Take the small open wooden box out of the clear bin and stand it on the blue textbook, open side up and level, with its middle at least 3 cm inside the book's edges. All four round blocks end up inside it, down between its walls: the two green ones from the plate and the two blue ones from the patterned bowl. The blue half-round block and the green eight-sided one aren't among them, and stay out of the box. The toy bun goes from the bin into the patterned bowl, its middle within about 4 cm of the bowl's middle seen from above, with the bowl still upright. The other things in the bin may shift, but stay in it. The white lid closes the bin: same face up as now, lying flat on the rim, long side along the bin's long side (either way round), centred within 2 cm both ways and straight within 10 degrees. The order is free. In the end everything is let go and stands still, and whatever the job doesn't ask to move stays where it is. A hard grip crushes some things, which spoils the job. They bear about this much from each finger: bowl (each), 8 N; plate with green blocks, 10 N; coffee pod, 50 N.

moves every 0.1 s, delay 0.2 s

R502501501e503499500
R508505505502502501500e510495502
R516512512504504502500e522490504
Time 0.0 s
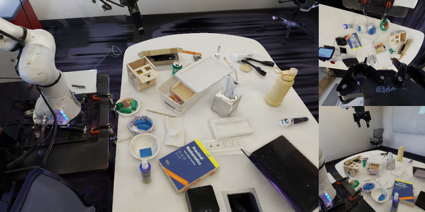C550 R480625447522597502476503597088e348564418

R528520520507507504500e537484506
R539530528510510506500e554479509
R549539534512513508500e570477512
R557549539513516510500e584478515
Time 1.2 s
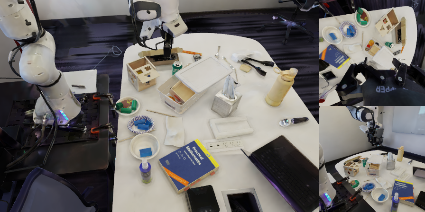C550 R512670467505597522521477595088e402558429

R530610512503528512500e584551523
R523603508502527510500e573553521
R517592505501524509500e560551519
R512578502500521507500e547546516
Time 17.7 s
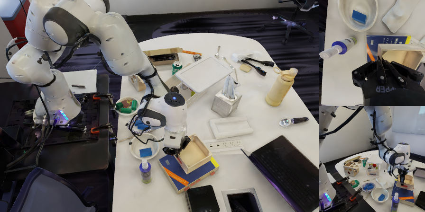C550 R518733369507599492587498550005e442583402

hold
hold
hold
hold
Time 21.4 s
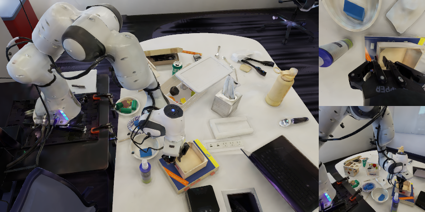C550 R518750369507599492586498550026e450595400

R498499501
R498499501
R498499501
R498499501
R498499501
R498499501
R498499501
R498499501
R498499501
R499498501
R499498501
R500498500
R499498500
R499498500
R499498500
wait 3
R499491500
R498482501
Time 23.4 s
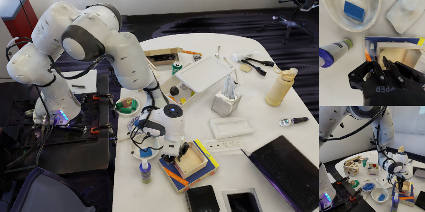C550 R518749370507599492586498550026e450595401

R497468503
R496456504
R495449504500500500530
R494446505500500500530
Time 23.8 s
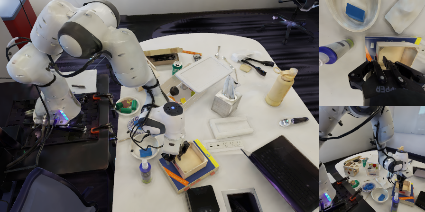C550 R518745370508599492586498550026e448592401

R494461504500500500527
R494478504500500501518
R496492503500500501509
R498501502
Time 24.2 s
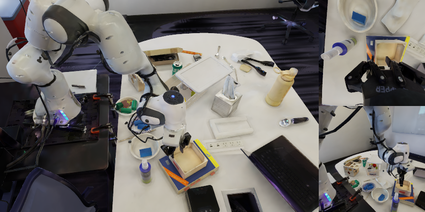C550 R517731370508599492587497550051e441582403

R500504501
R501503500
R502503500
R503502500
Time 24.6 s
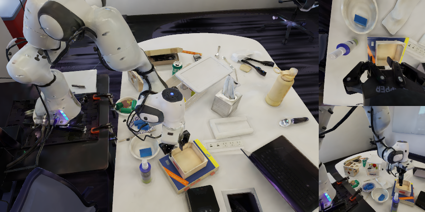C550 R516729371507599492587498550056e439580404

R503502500
R503502500
R503502500
R503502499
R503502499
R503502498
R502501498
R501501498
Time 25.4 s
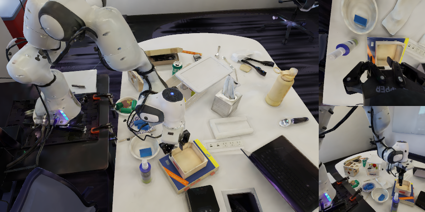C550 R516730371507599492587498550056e439581404

hold
hold
hold
hold
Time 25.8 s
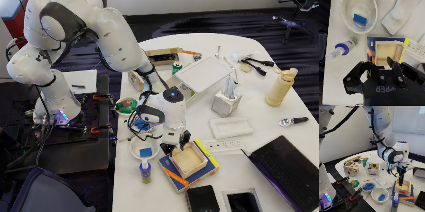C550 R517730371507599492587498550056e440581404

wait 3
R500500505e500499502
R500503518501501499500e501499506
R499506538502503499500e503498514
R497510562503506499500e504497523
R492513585505508499500e505496531
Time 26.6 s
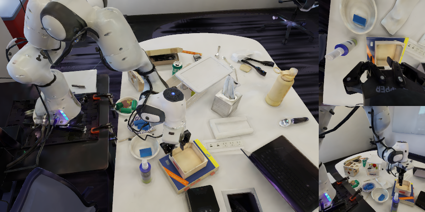C550 R517730373507599492587498549056e440581405

R485515602506511499500e504495539
R474516613506513499500e501494544
R463515618507515499500e498493548
R451514618506516500500e493491550
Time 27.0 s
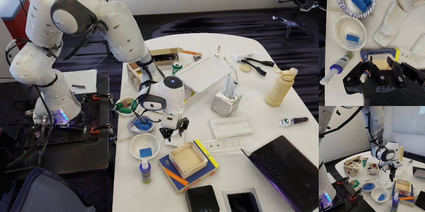C550 R516735397506600495590497542056e442581414

R439511613506517500500e489490551
R430508604505517501500e484489550
R423505593504518501500e479488548
R419501580503517501500e475486544
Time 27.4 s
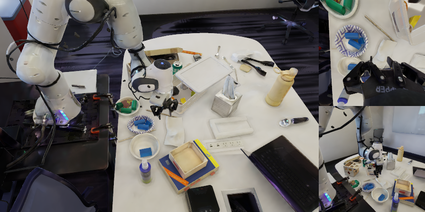C550 R503742433504600499596497529056e443581430

R420497566502517501500e472486540
R423495552501516501500e471485534
R431493539501514501500e472486527
R441491528501512500500e474486520
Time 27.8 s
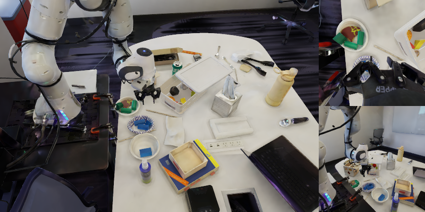C550 R481746459501600500599499513056e439580446

R453490518501510499500e478487513
R468489510501507499500e482488506
R481489504501505499500e487489499
R491489501501503499500
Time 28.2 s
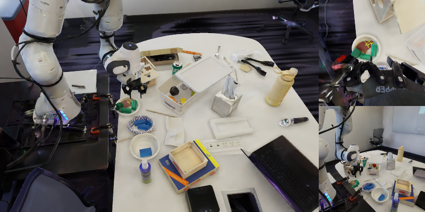C550 R464747468499600499600501503056e433579454

R496489500502502498500
R497490500
R497490500
R497490500
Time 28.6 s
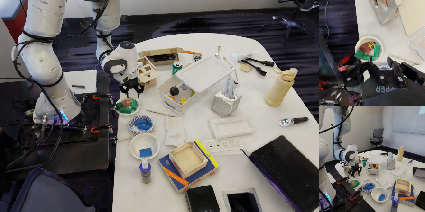C550 R461746469499600499600501500056e432578455

R497491500
R497493500
R498496501
hold
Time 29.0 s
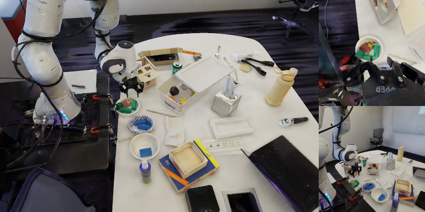C550 R461745469501600500600499500056e431577455

hold
R501502500
R501502500
R501502500
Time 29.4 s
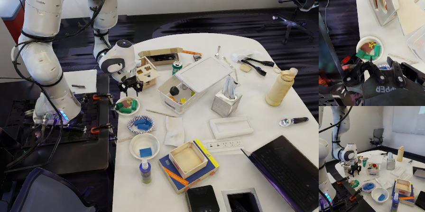C550 R460743469501600501600499499056e430576454

R501502500
R501502500
R501502500
R501502500
R501502500
R501502500
R501502500
R501502500
R501502500
R501502500
R501502500
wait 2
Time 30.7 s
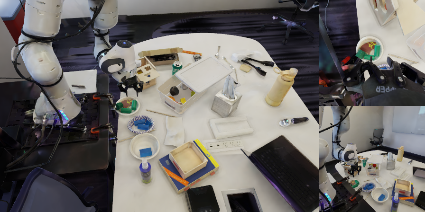C550 R460744469501600501600499499056e430576454

hold
hold
hold
R500506500500500500486
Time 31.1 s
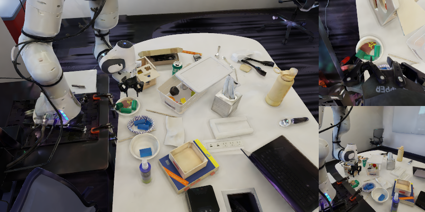C550 R460744469501600501600499499056e431577454

R500513500500500500486
R500527501499500500489
R500537502
R500534502
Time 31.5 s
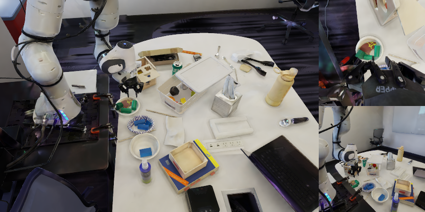C550 R460745469501600501600499499043e432578455

R500535503
R501532503
R501528503
R501521503
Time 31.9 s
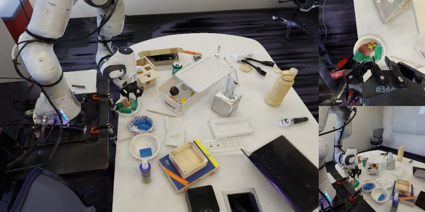C550 R460754469501600500600499500042e438586459

R501518503
R501515502
R501513502
R500511502
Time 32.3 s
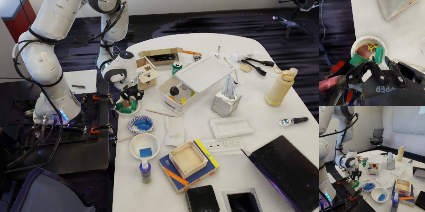C550 R460761469501600499600499500042e442592461

R500511502
R500510502
R500511502
R500509502
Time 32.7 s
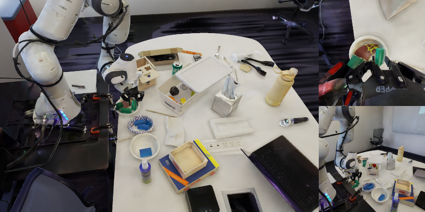C550 R460764469501600499600499500042e443596462

R500506501
R500504501
R500502501
hold
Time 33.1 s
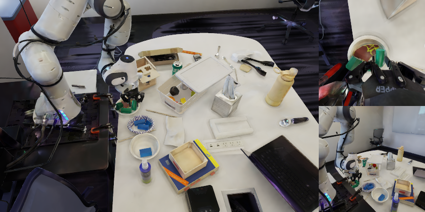C550 R460766469501600499600499500042e445598463

hold
hold
R499500502501501500460
R499500501501501500460
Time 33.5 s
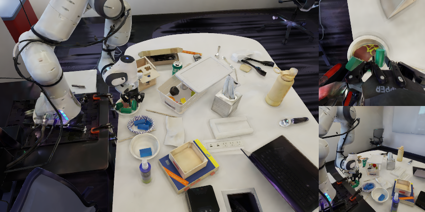C550 R461766469501600499600499500042e445598463

R499500501501501500460
R500501501500501500469
R500501501500500500469
R500501501500500500469
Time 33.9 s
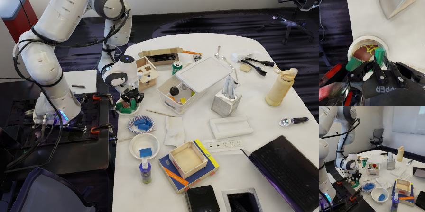C550 R460766469501600500600499499031e445598462

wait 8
R500493501
R500485501
R499471501
R499458501
R498438499
R494423497
R491412495
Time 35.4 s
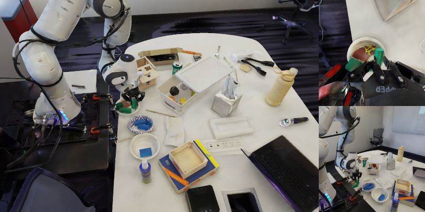C550 R462763471502600501600498499030e443595461

R489428493
R487427491
R486435490
R486438490
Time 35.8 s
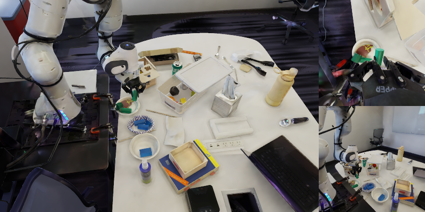C550 R464746472502600502600498499030e432579455

R487452492
R486466494
R486479494
R487487493
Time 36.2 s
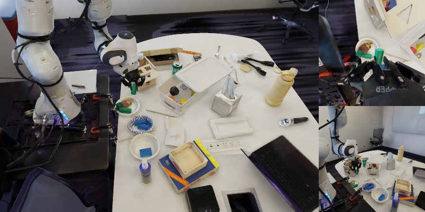C550 R464733471502600501600498499030e421569450

R489491493
R490491494
R492490496
R495491498
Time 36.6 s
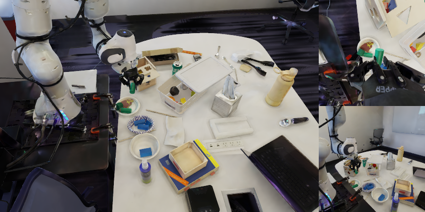C550 R462731470502600500600498499030e418566448

R497493499
R499497500
hold
R501502500
